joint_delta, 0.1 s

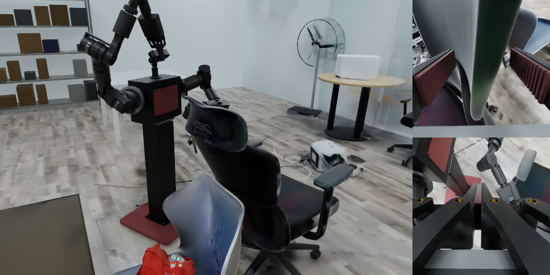R joints 62 34 11 -51 140 130 -30, 259 -283 1239, -9 49 -86, 98 17 0, 0. L joints 13 105 -24 -69 -5 60 -48, 495 -277 801, 65 -64 -41, -76 -55 -34, 70. Camera 1330 -1475 1393, -53 78 -34, 83 56 0

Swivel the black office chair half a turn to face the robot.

L502496499487500508501501
